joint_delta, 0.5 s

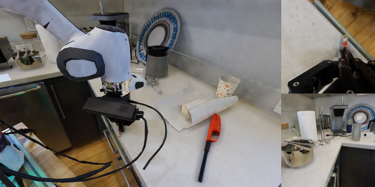R joints -15 -3 -30 -144 -1 142 -65, 323 -331 13, 0 0 -100, -32 95 0, 6. Camera 67 -597 405, 68 48 -55, 57 -82 0

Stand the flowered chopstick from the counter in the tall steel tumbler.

R494417508534445392541494
